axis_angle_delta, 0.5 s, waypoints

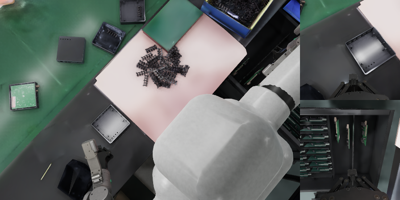R -11 -523 50, 0 0 -100, 100 -2 0, 0. L 266 197 82, 57 -33 -75, -48 -88 3, 0. Camera 132 68 1154, 11 -12 -99, -73 -68 0

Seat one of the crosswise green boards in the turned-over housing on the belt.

right position: -0.3 -0.3 -3.9; rotation: -0.13 0.44 -0.89 0.8; gripper: 3.0
left position: 0.8 -3.8 -0.5; rotation: -0.28 0.95 -0.16 5.4; gripper: 1.5
